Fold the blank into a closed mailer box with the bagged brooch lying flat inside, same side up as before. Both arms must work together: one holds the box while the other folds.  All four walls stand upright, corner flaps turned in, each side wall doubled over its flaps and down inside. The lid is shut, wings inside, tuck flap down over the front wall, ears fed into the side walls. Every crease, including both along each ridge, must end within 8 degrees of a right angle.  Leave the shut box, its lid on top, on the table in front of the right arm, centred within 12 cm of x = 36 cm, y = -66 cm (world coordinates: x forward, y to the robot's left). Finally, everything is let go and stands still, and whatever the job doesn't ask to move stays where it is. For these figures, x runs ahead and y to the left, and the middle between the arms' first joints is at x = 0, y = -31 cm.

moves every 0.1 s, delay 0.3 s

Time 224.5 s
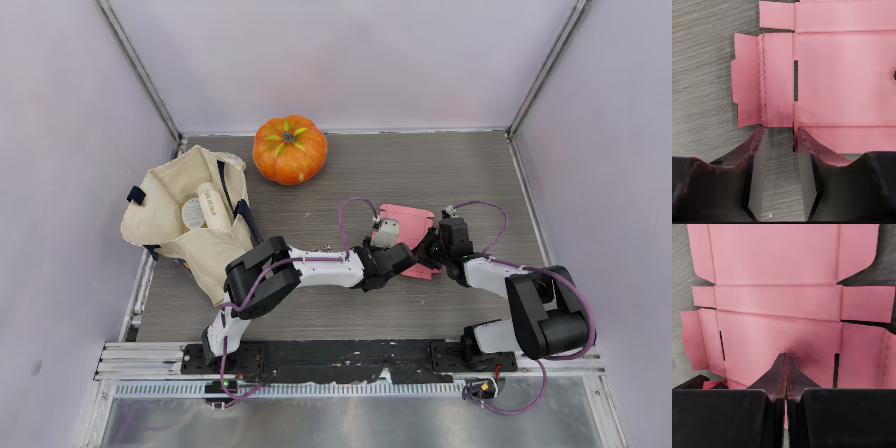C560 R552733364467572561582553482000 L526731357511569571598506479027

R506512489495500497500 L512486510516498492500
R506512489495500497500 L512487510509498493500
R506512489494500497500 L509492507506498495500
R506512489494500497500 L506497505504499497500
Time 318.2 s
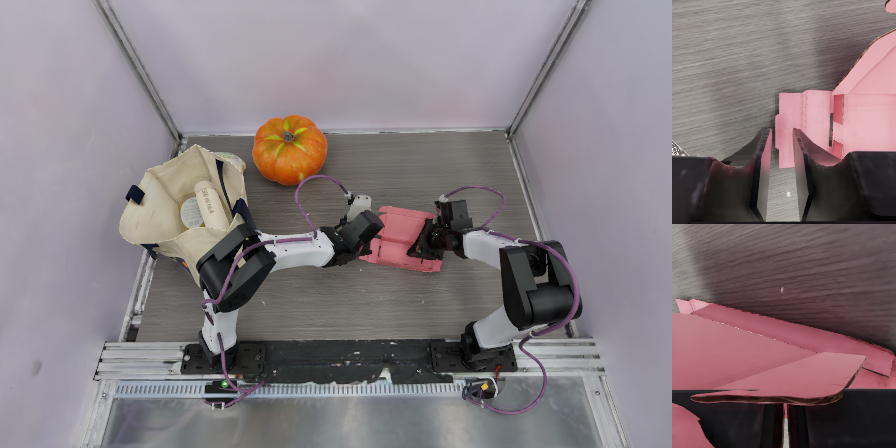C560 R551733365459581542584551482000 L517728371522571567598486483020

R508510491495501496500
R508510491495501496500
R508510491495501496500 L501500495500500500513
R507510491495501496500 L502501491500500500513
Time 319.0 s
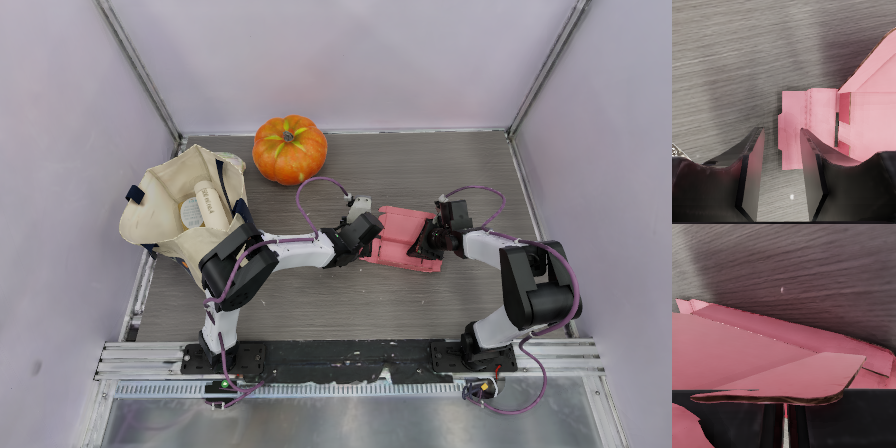C560 R551733365459581542584551482000 L517729371521572567598487482032

R508510491495501496500 L506495489501498497500
R507510491495501496500 L504494490501498497500
R507510491495501496500 L503494492501498497500
R507510491495501496500 L502493495502498497500
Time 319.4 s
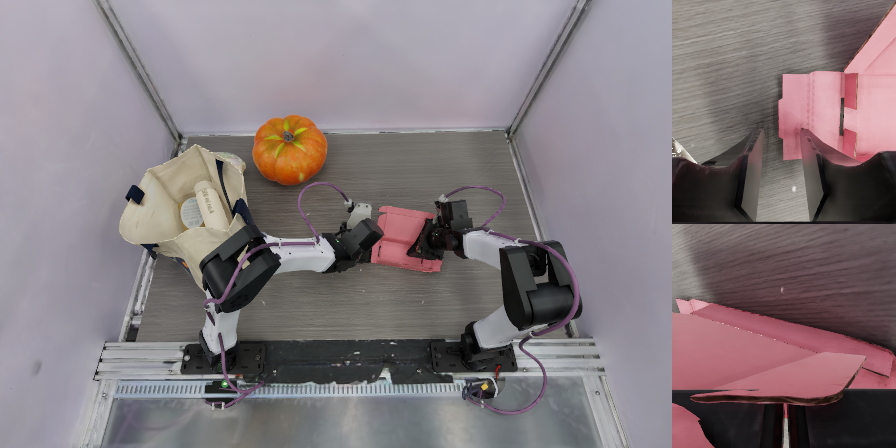C560 R551733365459581542584551482000 L517732367522573565597488481032

R508510491495501496500 L502491497502498497500
R508510491495501496500 L502491497502498497500
R508510491495501496500 L502491496
R507510491495501496500 L501491496
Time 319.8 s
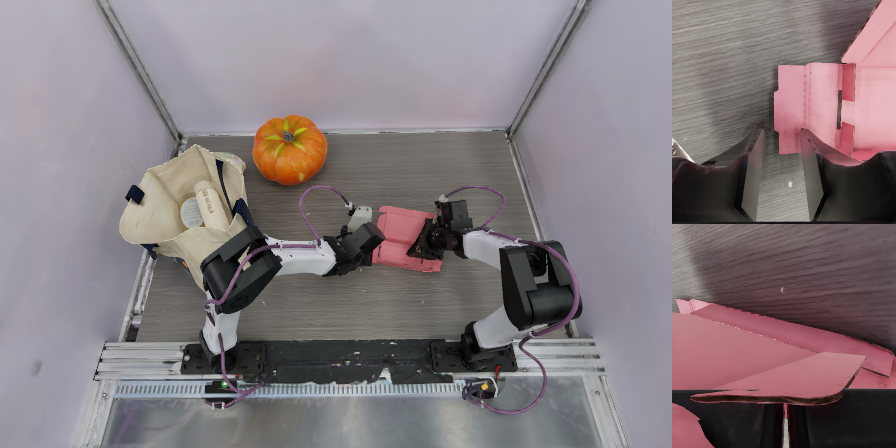C560 R551733365459581542584551482000 L517732366522572565597488482032

R507510491495501496500 L501492496
R507510491495501496500 L501492497
R508510491495501496500 L501492500
R508510491495501496500 L500494502
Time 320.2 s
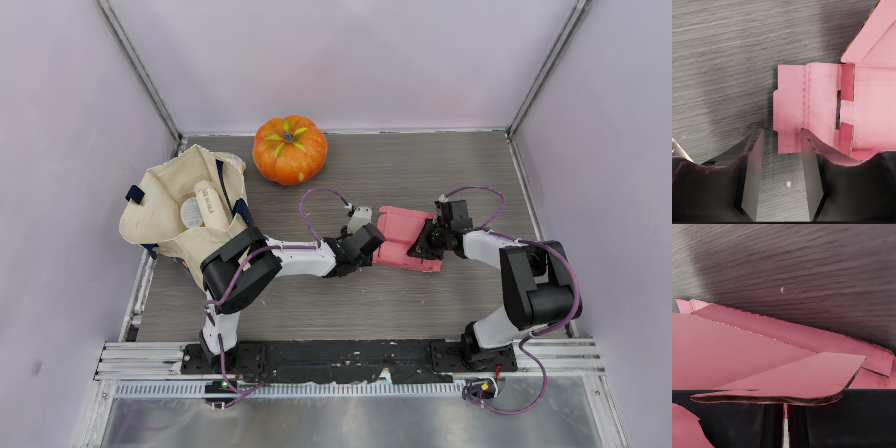C560 R551733365459581542584551482000 L517732365522572566598487483032

R508510491495501496500 L499497502
R507510491495501496500
R507510491495501496500
R507510491495501496500
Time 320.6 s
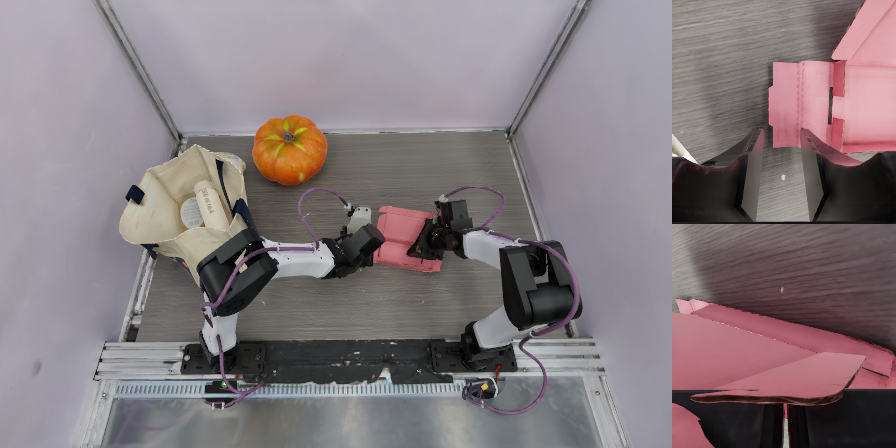C560 R551733365459581542584551482000 L518730365523571567597485483032

R508510491495501496500 L500502500
R508510491495501496500 L501503500
R508510491495501496500 L501504500
R507510491495501496500 L502506500
R507510491495501496500 L502507500
R507510491495501496500 L502509499
R508510491495501496500 L503510499
R508510491495501496500 L503511499
R508510491495501496500 L503513499
R507510491495501496500 L503514499
R507510491495501496500 L504516499
R507510491495501496500 L503517498
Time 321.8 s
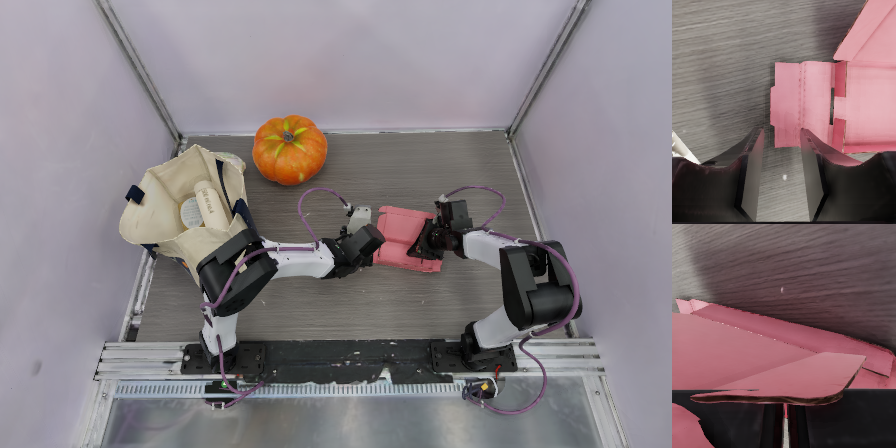C560 R551733365459581542584551482000 L517730365522571567597485483032

R508510491495501496500 L502518498
R508510491495501496500 L501518498
R508510491495501496500 L501517498
R507510491495501496500 L501517498
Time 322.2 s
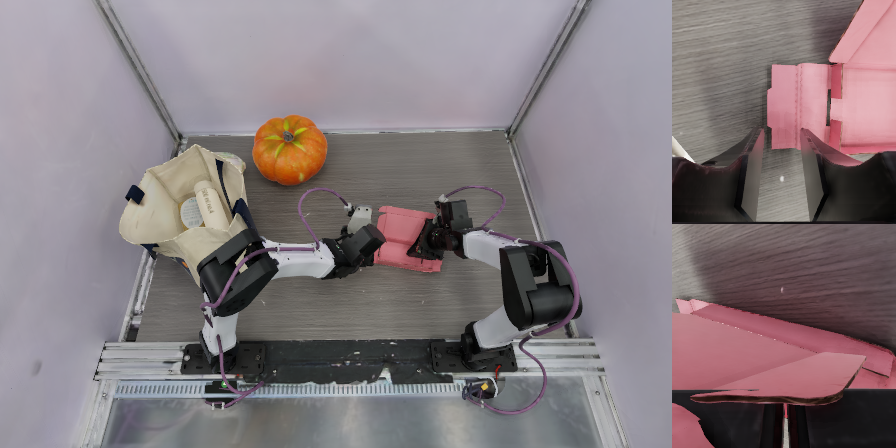C560 R551733365459581542584551482000 L518730365523570568597484483032

R507510491495501496500 L501517498
R507510491495501496500 L500515497
R508510491495501496500 L500509498
R508510491495501496500 L498509498
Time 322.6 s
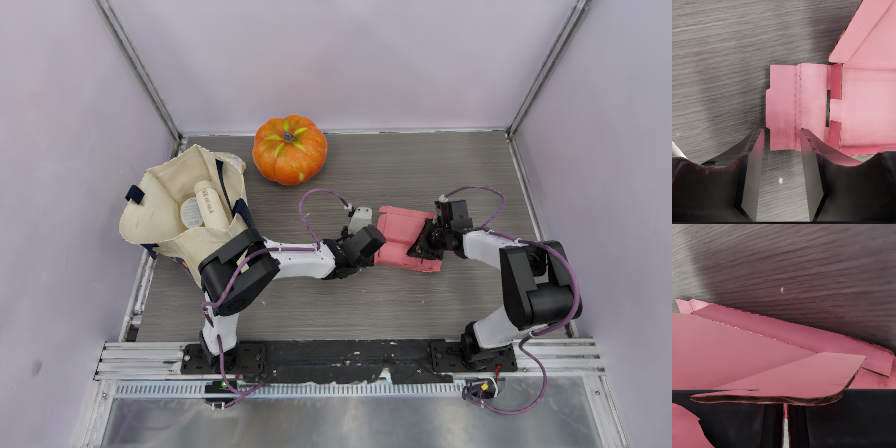C560 R551733365459581542584551482000 L518731365523570568597484483032

R508510491495501496500 L500500500500500500500
R507510491495501496500
R507510491495501496500 L500499499
R507510491495501496500 L500499500
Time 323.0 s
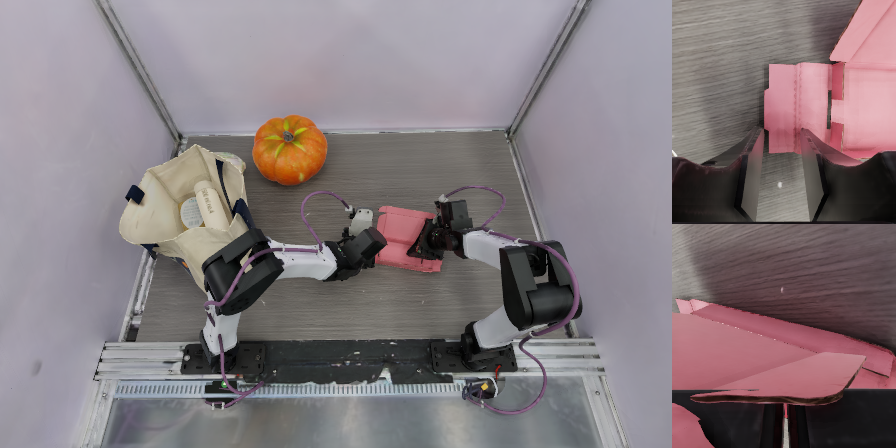C560 R551733365459581542584551482000 L519732365523569569597485483032

R508510491495501496500 L501499499
R508510491495501496500 L503500497498501501500
R508510491495501496500 L505500496
R507510491495501496500 L507500495497501502500
R507510491495501496500 L507500495497501502500
R507510491495501496500 L507500496496502501500
R508510491495501496500 L507500495496502500500
R508510491495501496500 L507499495496502499500
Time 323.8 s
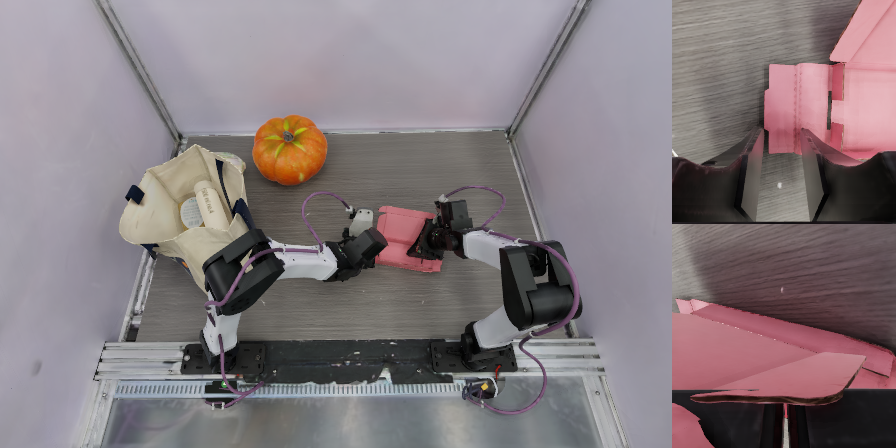C560 R551733365459581542584551482000 L519732365521569569598486484032

R508510491495501496500 L507498495496502499500
R507510491495501496500 L507497495496502499500
R507510491495501496500 L507496496497502499500
R507510491495501496500 L506495496497502499500
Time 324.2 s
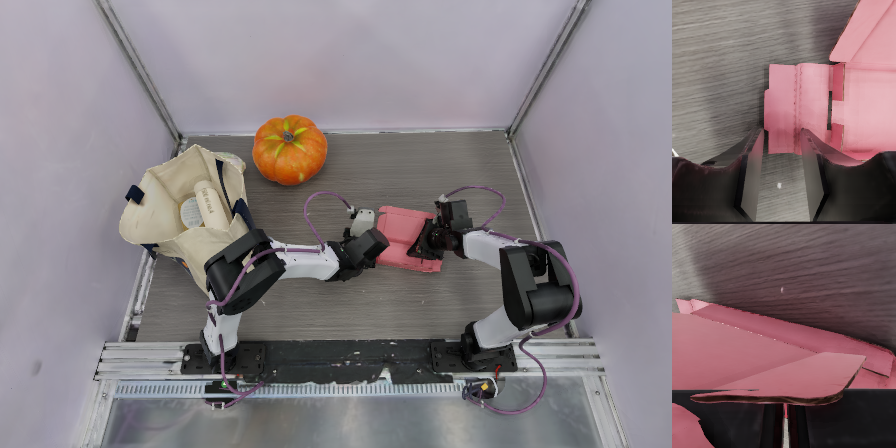C560 R551733365459581542584551482000 L519732365520569569598487484033

R508510491495501496500 L506494496497502499500
R508510491495501496500 L507493496497502499500
R508510491495501496500 L507491496497502498500
R507510491495501496500 L507490496498502498500
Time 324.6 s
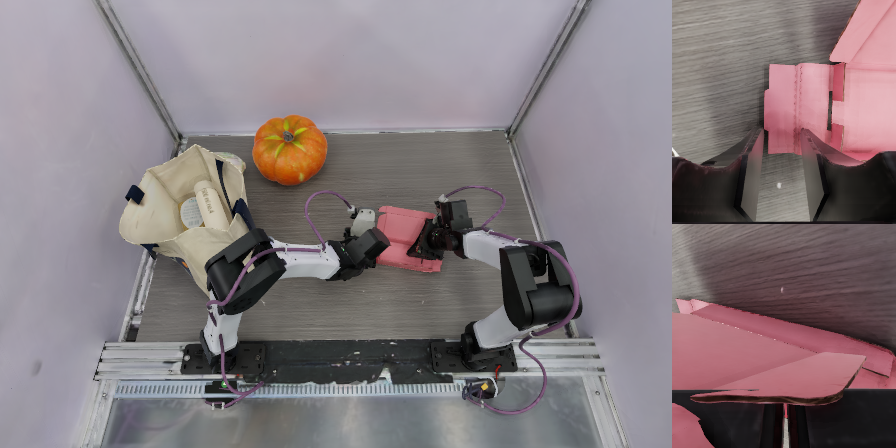C560 R551733365459581542584551482000 L519732365520570569598488484033

R507510491495501496500 L508489496498502497500
R507510491495501496500 L508487497498502496500
R508510491495501496500 L508486497498502495500
R508510491495501496500 L508485497498502494500
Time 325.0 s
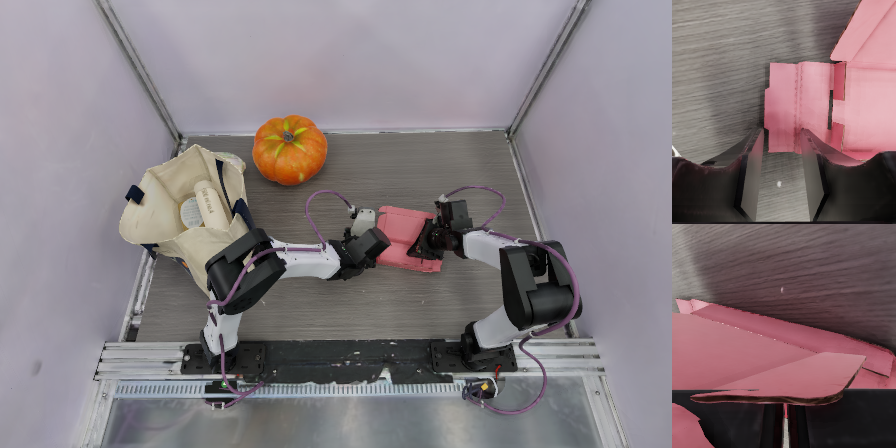C560 R551733365459581542584551482000 L519732365519570568598488485033

R508510491495501496500 L508485496498503494500
R507510491495501496500 L508485496498503494500
R507510491495501496500 L508485496498503494500
R507510491495501496500 L508485496498503494500
R508510491495501496500 L508485497498502494500
R508510491495501496500 L507485497498502495500
R508510491495501496500 L507486498499502495500
R507510492495501495500 L507488499500501496500
R507510492495501495500 L506492500500501497500
R507509492496501495500 L505497501
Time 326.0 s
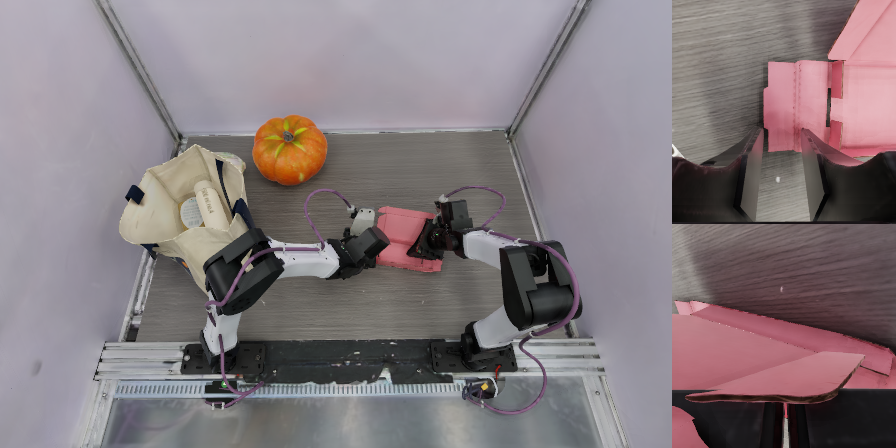C560 R551733365459581542584551482000 L519731364521572566598486484033

R508510492496501495500 L501499504
R507510492495501495500 L499498507504498502500
R507510492495501495500 L498498507504498502500
R507510492495501495500 L497499507504498502500
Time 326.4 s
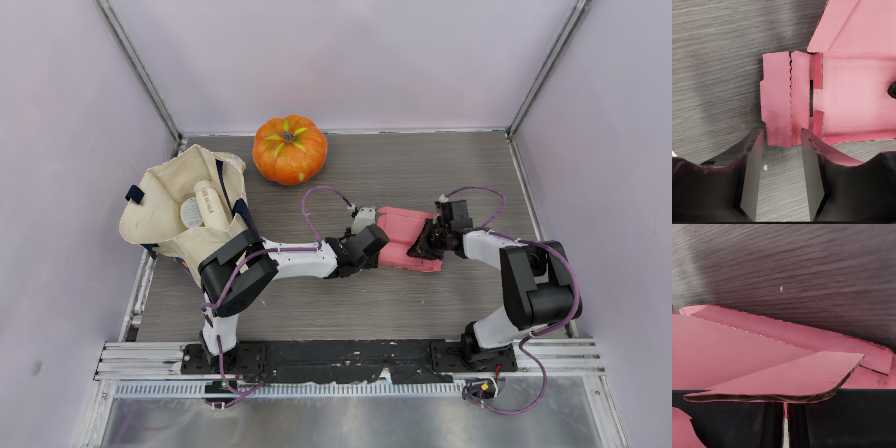C560 R551733365459581542584551482000 L521729362527573563596480482033

R507510492496501495500 L496500506503498502500
R507509492496501495500 L497501505503498502500
R507510492495501495500 L497502503
R508510492495501495500 L498502502
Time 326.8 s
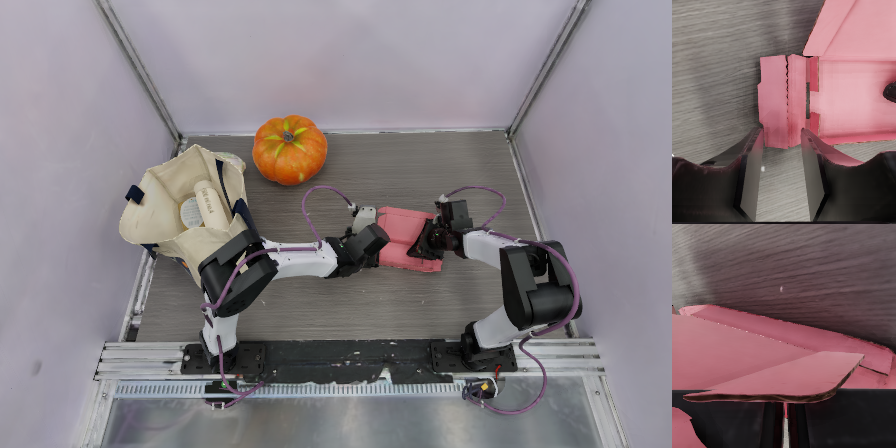C560 R551733365459581542584551482000 L522728363527572564596480482033

R507510492495501495500 L499503501
R507510492496501495500 L500503499
R507510492496501495500 L500503499
R508510492495501495500 L500504499
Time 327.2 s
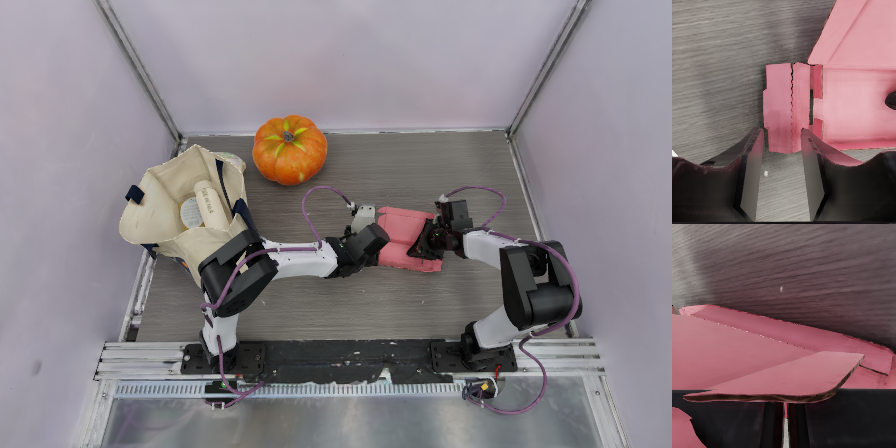C560 R551733365459581542584551482000 L521728364525570567597481483033

R507510492495501495500 L500503499
R507510492495501495500 L500503499
R507510492496501495500 L500503499
R507509492496501495500 L500502499
R507510492495501495500
R508510492495501495500
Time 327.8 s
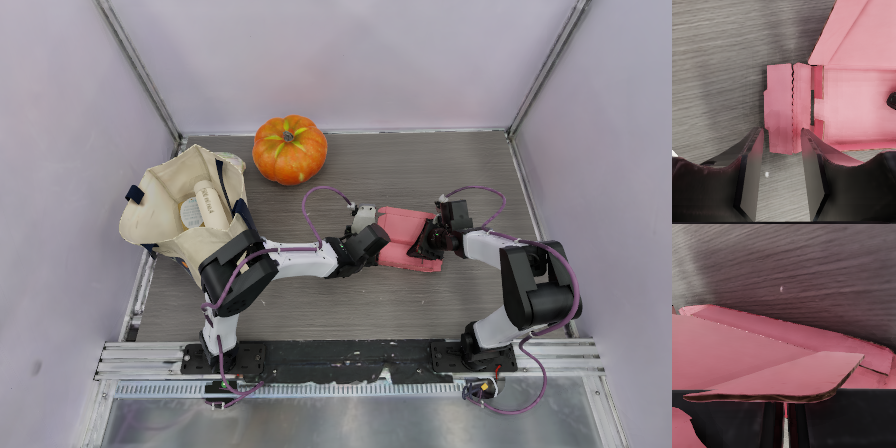C560 R551733365459581542584551482000 L521728364524570567597482483033

R507509492496501495500
R507510492495501496500 L498493501499500499500
R507510492494501496500 L496487504499500498500
R507510492493501496500 L490486509498500491500
R507510492492501496500 L486486511497501486500
R507510492492501496500 L483486513496500483500
R507510492492501496500 L484488512497500481500
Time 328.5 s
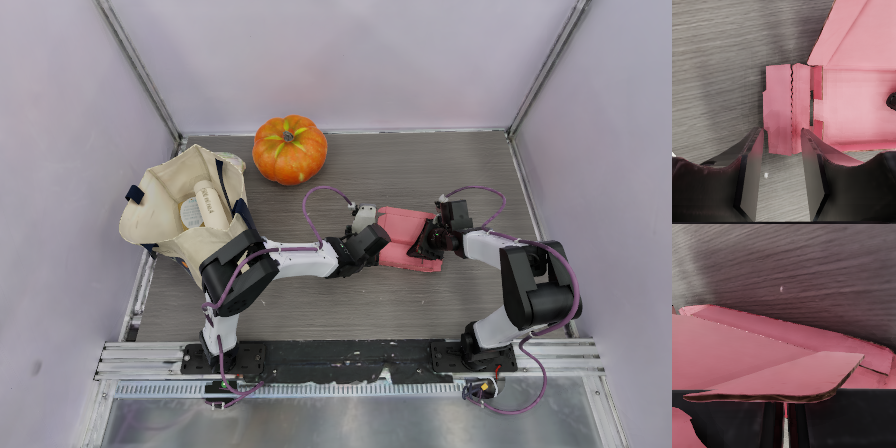C560 R551733365459581542584551482000 L522728364525571566597482483033

R507510492492501496500 L492491508497501480500
R507510492492501497500 L496494503497502480500
R507510492492501497500 L497495502497502480500
R507510492493501497500 L498492503498501481500
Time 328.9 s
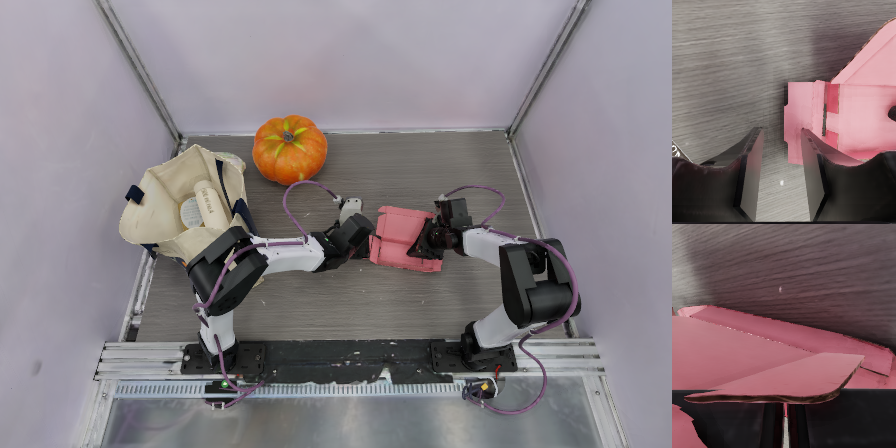C560 R551733365459582540584551481000 L516727369532569565594471485033

R507510491493501497500 L498489504499501481500
R507510491493501496500 L499488504499501480500
R507510491492501496500 L498487504499501482500
R507510491493501496500 L499487502500500485500
